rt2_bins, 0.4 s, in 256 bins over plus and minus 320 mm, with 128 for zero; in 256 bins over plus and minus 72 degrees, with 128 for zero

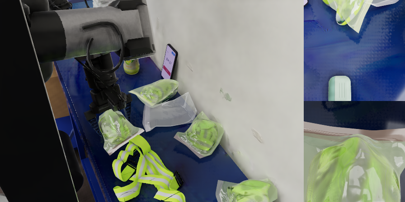R 220 -31 40, 6 -34 -94, -98 -18 0, 101. L 240 241 176, 47 -51 -72, -74 -67 0, 101. Camera 37 -740 789, 31 68 -66, 91 -41 0

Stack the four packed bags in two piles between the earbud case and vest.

0 128 128 137 128 128 128 0 128 128 128 128 128 128 0
